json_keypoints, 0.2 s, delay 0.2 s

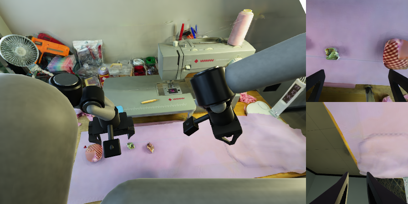R 299 -167 151, -17 -47 -86, 98 -11 -13, 25. L 335 190 88, -3 4 -100, -25 97 4, 89. Base. Camera 65 60 545, 70 0 -72, 0 -100 0
{"right": {"points": [319.9, -110.1, 255.1, 277.1, -164.4, 154.5, 321.6, -169.4, 148.4]}, "left": {"points": [338.2, 185.4, 208.0, 321.1, 242.8, 90.5, 348.0, 137.0, 85.7]}, "base": [0.0, 0.0, 0.000]}

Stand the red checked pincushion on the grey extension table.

{"right": {"points": [320.0, -110.0, 255.1, 276.6, -164.3, 154.6, 322.3, -169.4, 148.3]}, "left": {"points": [322.7, 208.2, 204.2, 299.6, 265.0, 87.5, 351.9, 169.3, 81.7]}, "base": [-0.1, -0.1, 0.001]}
